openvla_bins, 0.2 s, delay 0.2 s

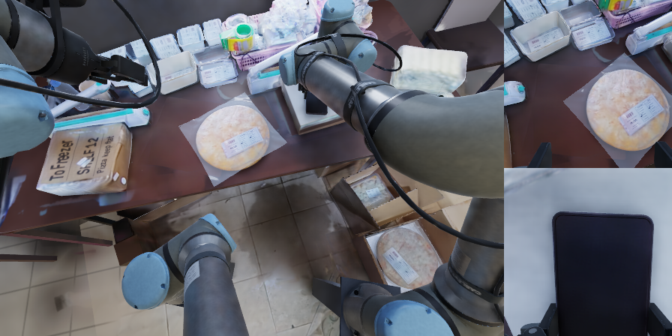R 239 -266 831, 10 39 91, 99 4 -12, 76. L -258 -180 458, 16 -11 98, 98 10 -15, 88. Camera 759, -9 -39 -92

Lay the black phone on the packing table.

128 129 127 128 128 128 105 128 128 128 128 128 128 255
